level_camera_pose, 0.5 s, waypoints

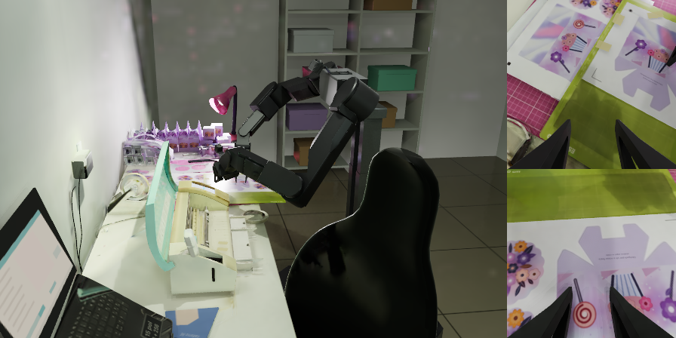R -55 785 2009, -3 68 -73, -100 -6 -2, 38. L -132 713 1834, -37 77 52, 82 1 57, 45. Camera 805, 0 34 94, 100 0 0
R486696752497568427400494498038 L467678708463577552582501557045

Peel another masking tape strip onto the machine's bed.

R487699754498570429400495499038 L460680721470576558590502544045
